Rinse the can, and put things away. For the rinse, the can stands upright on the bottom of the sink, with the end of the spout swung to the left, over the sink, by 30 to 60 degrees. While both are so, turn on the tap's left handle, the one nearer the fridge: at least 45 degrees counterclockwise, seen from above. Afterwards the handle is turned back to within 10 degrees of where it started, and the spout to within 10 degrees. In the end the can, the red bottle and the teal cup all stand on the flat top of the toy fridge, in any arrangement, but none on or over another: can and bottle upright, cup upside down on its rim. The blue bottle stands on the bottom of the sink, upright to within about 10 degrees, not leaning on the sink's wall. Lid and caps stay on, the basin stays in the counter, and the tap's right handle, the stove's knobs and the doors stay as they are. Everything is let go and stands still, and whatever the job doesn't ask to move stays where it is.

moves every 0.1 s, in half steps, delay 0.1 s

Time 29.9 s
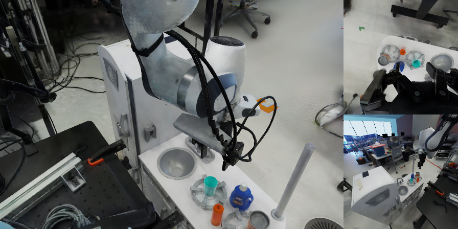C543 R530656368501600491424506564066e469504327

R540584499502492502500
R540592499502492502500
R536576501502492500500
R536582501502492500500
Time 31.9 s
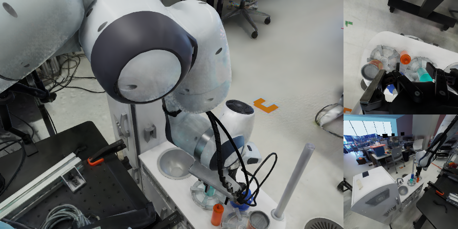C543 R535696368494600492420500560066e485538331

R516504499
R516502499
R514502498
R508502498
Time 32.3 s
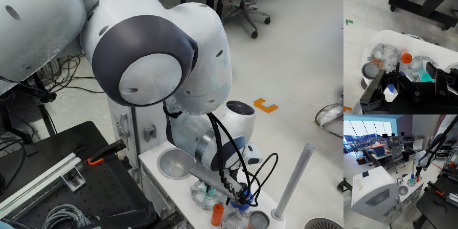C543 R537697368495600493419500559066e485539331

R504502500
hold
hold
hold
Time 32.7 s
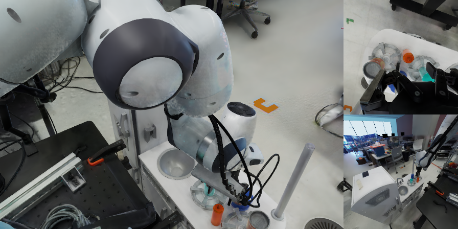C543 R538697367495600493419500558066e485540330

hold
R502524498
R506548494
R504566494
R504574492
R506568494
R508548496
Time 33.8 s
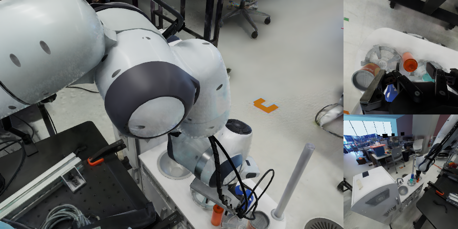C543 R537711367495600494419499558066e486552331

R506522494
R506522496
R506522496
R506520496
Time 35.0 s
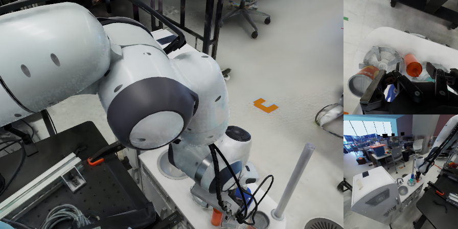C543 R538716366495600493419500558066e486557331

hold
hold
hold
hold
R498500500500500500460
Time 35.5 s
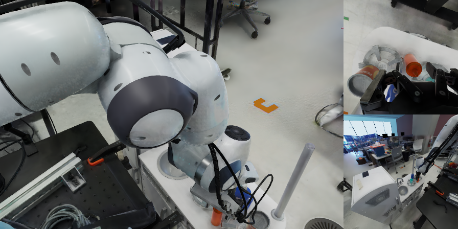C543 R538716366496600493418501558066e486557331

R498500500500500500460
R498500502500500502460
R498500500500502502460
R498500500500502502460
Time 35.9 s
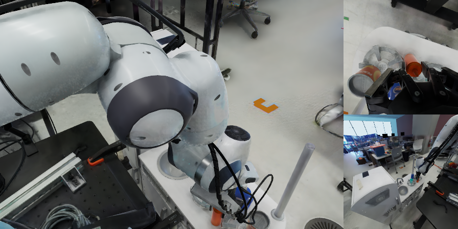C543 R538716366496600493418501558038e486557331

R498500500500502502466
R498500500500502502467
R498500500500500502467
hold
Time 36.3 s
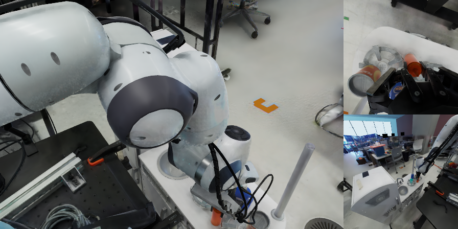C543 R538716366496600493418501558033e486556331

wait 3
R496456502
R494412506
R481374525
R461346539500498502490
R438334552498496504490
R437372534496498504490
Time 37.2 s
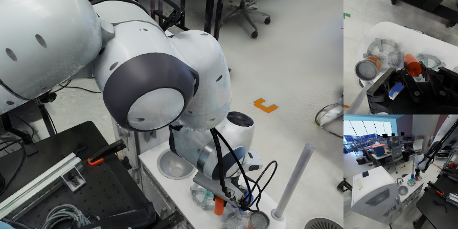C543 R539701373497600495417500556033e485546332

R429378536494498504490
R425378542494498502490
R422368553496496502490
R418356561
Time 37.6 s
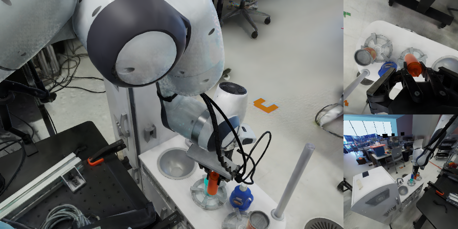C543 R533688381496600494416500554033e481533335

R418348563496496500490
R418346559496496500490
R420348557496496500490
R420352555496496500490
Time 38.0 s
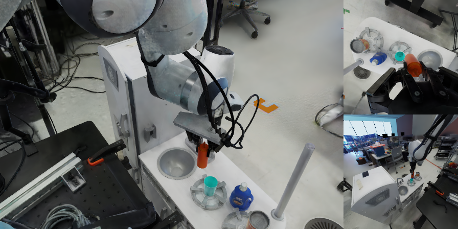C543 R524670394496600494414499551033e474519337

R422354553496496500490
R424356553496496500490
R424358555496496498490
R424364559496496498490
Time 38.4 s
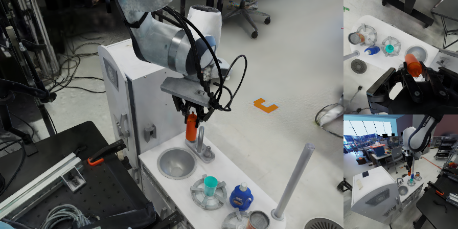C543 R515650407495600494412498547033e466507338

R422368561496496498490
R420376567
R422382573496498498490
R423392581496496496490
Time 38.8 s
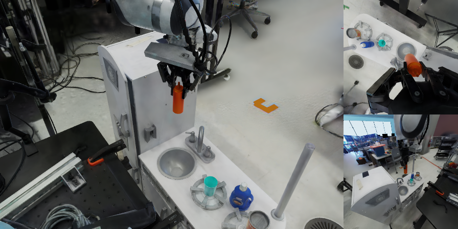C543 R504632419495600494410498544033e457499339

R423400589
R431420582498498498490
R438436576498498498490
R446448568
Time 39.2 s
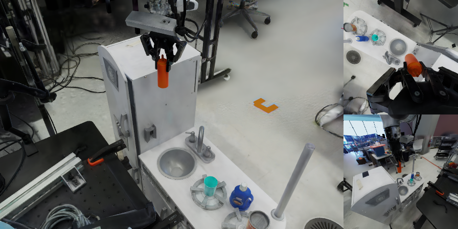C543 R492619433496600493408499540033e451496341

R466464547
R464472551498502500490
R460480559498500500490
R450482570
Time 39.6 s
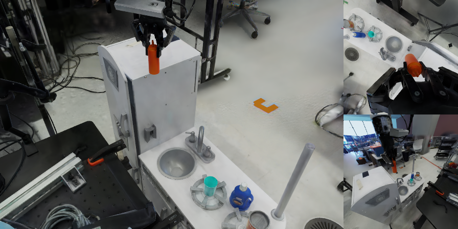C543 R485612442497600493408500538033e448497345

R458488559
R456490563498500498490
R458494567
R454494576
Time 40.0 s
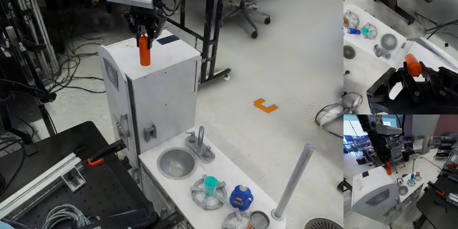C543 R478610451496600493407499537033e447500349

R466496561498500496490
R466502565
R468508569498500496490
R466510575
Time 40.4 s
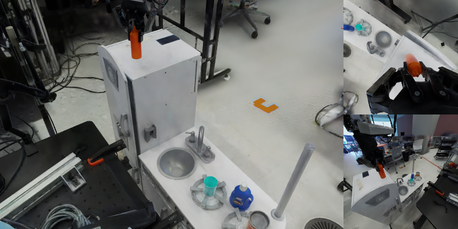C543 R470610460495600493406498535033e445504355

R474510565498500494490
R484518559498500492490
R494522550498500492490
R499524544498500492490
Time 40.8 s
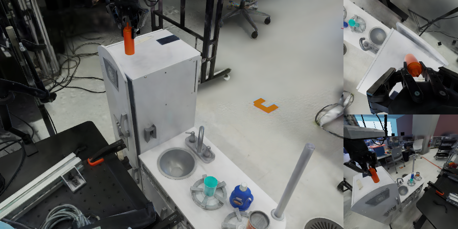C543 R464612469494600493406497534033e444511361

R501522540498500492490
R505518534498502490490
R505514528498502490490
R507510524498502490490
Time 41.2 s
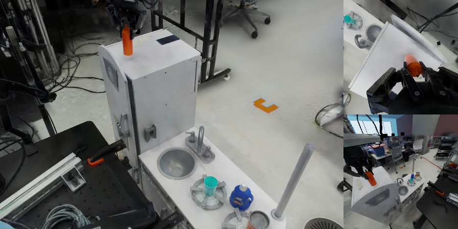C543 R461616475493599492406496532033e443517365

R509508522498502490490
R509508520498502490490
R509508520498502490490
R511506516498502490490
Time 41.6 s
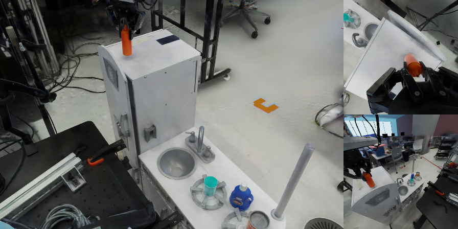C543 R460617477493599492405495532033e443520367

R512504512498502488490
R514500506498502488490
R514498504498502488490
R514496502498502488490
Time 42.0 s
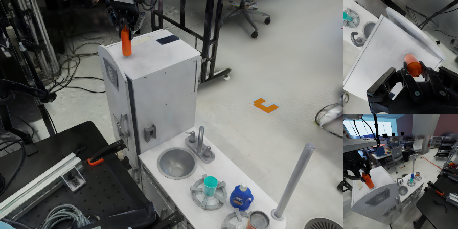C543 R460618478493599492405495532033e442522369

R514496502498502488490
R510498502498502492490
R506500500
R504500500
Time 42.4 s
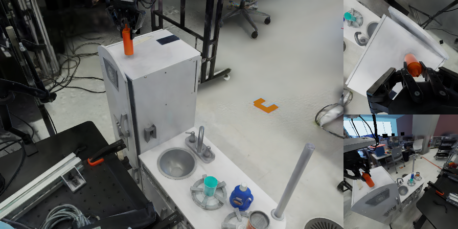C543 R461617479497600492405500533033e441523369

hold
hold
hold
hold
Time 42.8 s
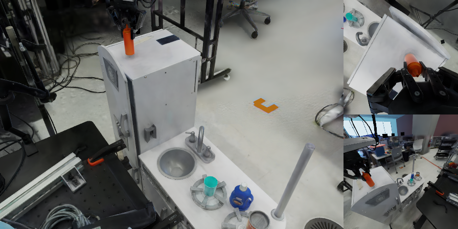C543 R462618479497600491406500533033e441523369

hold
R498506500
R500512500
R500518500
R500514502
R500516504
R502516504
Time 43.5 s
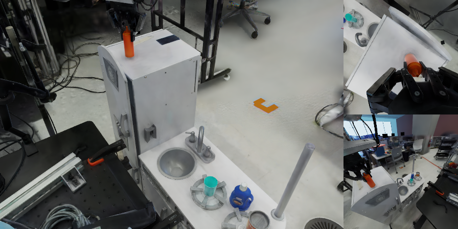C543 R462620478497599490406500533033e441524370

R502518506
R502514506
R502514506
R502514506
R502514506
R502514506
R502514506
R500500500500500500490
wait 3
R500500500500500500540
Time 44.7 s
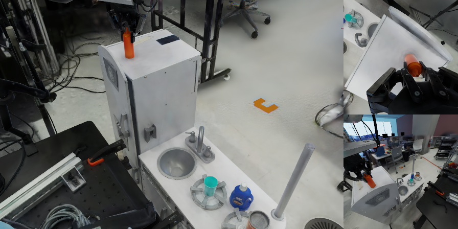C543 R462620478497599490406500533033e441524370

R500500500500500500540
R500500500500500500540
R500498500500500500540
R498494502500500500537
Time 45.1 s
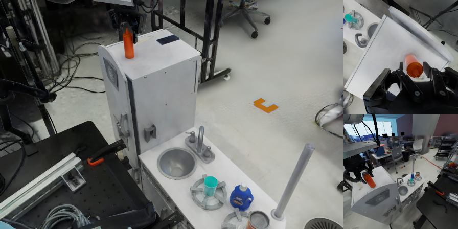C543 R462621478497599490406500533056e442524370

R498494502502500500527
R498494502500500500517
R500496500500500500508
hold
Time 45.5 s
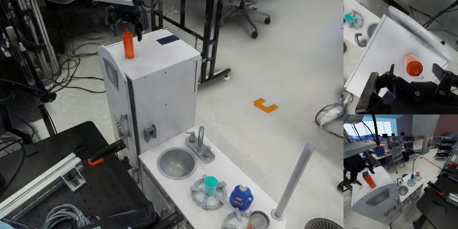C543 R462621478497599490406500533088e441524370

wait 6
R491472470
R482446445
R499440420500502500500
R517440403502506500500
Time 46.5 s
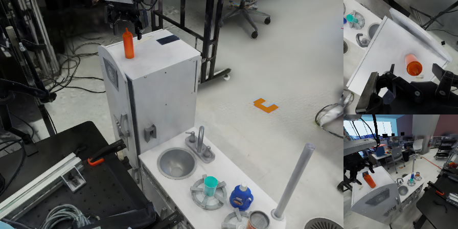C543 R462618476498599490406501533088e442521368

R527452403504506502500
R537472403506508502500
R541488407506508504500
R545496410506508504500
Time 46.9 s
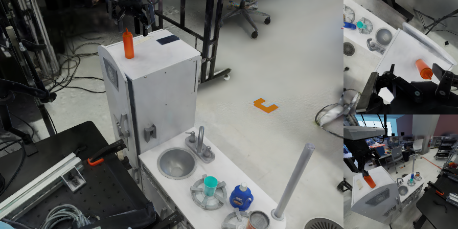C543 R469611466500600490407504536088e443509360

R528498431506506504500
R530500435506504504500
R532500435508504502500
R542500429508504502500
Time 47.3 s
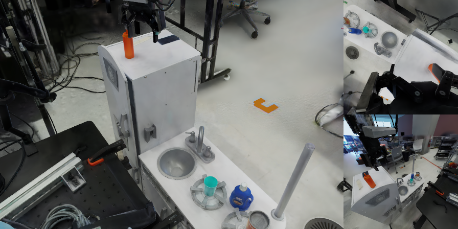C543 R478611456500600491409504541088e446504354

R532500439508502502500
R536502435506502502500
R538504435508502502500
R544508429508504502500
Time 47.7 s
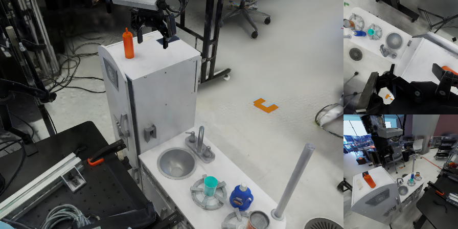C543 R486612448501600492411504545088e448500349

R532506441508502502500
R534510439508504502500
R534512439508504502500
R540516433508504502500
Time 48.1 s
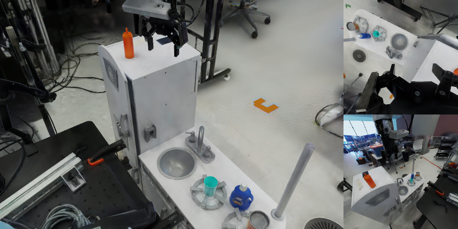C543 R495614440502600494412504548088e449498344

R528512445508502502500
R532516443508502502500
R532520441508504500500
R540524435510504500500
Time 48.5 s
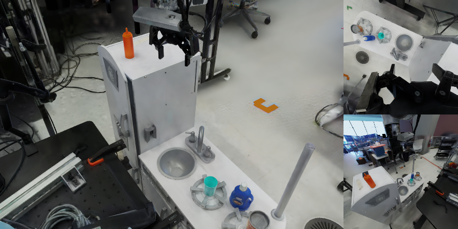C543 R503617432502600495414505551088e451496341

R526518447508502500500
R528522445508502500500
R530524443508504500500
R536530437510504500500
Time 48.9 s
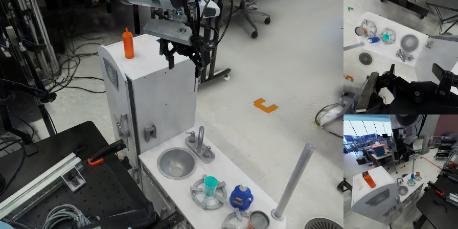C543 R511621424503600496416505555088e453496338

R526522449508502500500
R526528447508502500500
R528532449508502500500
R534542443510504500500
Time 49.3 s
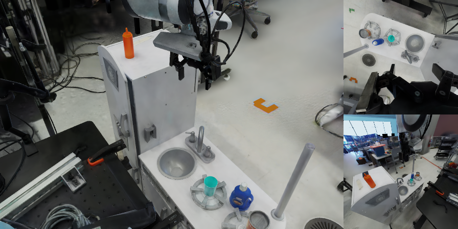C543 R518625416504600498419505558088e456496336

R525536455508502500500
R527542455508502500500
R529548457508502500500
R536554451510504500500
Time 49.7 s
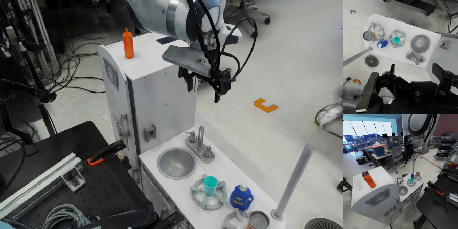C543 R524630407505600499421505561088e458497334

R527546461508502500500
R531548459508502500500
R533550459508502498500
R538554453508502498500
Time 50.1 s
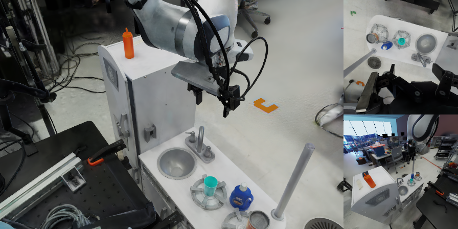C543 R530637400506600500423504564088e462500333

R529544463508502498500
R531548459508502498500
R535550457508502498500
R540554451508502498500
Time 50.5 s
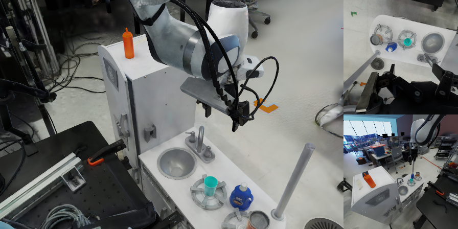C543 R537643392507600502426504567088e466503331

R533544463508500498500
R537546463508502498500
R541548463508502498500
R549554458508502496500
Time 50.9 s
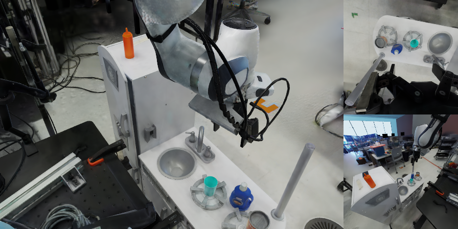C543 R542649384508600503428504570088e470506329

R541546471508502498500
R543552469508502498500
R545556468508502498500
R551562462510504496500
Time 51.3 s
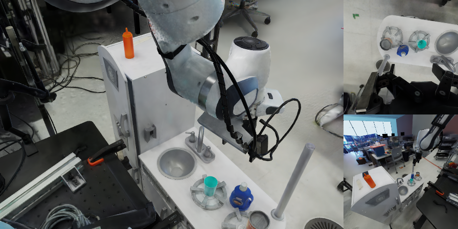C543 R549656376509600504431504572088e475511327

R541552473508502496500
R541560473510502496500
R541566475510504496500
R545574470510504496500
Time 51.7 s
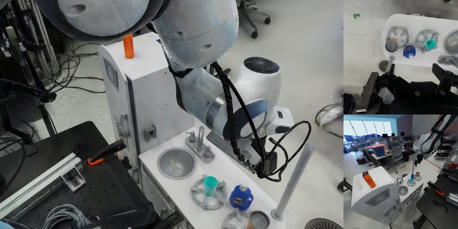C543 R554663370510599505433504574088e479517325

R535562479508504496500
R535568481508504496500
R535574483510504496500
R537584481510506496500
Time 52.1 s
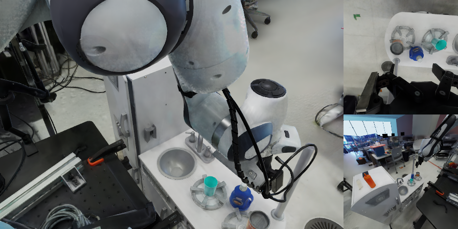C543 R559672364512599505436503577088e483524323

R532570485510504496500
R532576487510504496500
R530582489510506496500
R530586489510506496500
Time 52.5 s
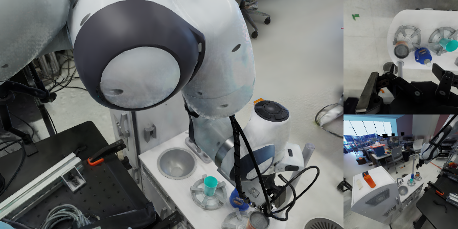C543 R562682360513599507438503579088e486533321

R526576493510506496500
R524572497508504496500
R520562501508504496500
R518556503508504496500
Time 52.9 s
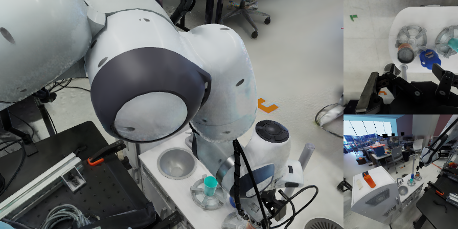C543 R565693356514599507441502581088e489543320

R516548503508504496500
R514542504508502496500
R512536504508502496500
R512532504508502496500
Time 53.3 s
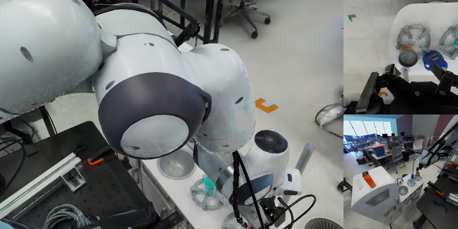C543 R566698356514599508442502582088e490548320

R510528504508502496500
R510528504508502496500
R508528504508502496500
R508522504508502496500
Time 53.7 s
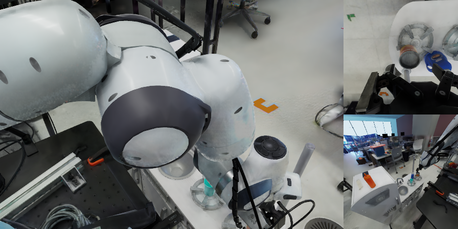C543 R567701355515598508443502582088e490552320

R506516506506502498500
R506512506506500498500
R504508506506500498500
R502508506506500498500
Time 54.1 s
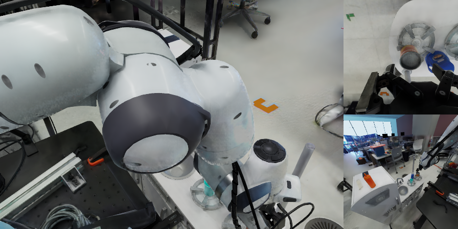C543 R567703355516598509444502583088e490554320

R500508506
R500506506
R500506506
R500502506
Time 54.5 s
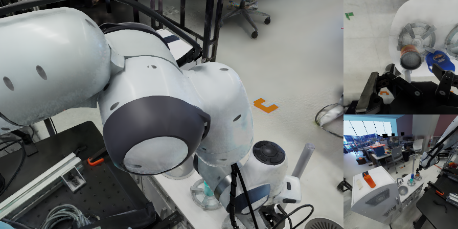C543 R567704355517598510444501583088e490555320

R500500506
R500498504
hold
hold
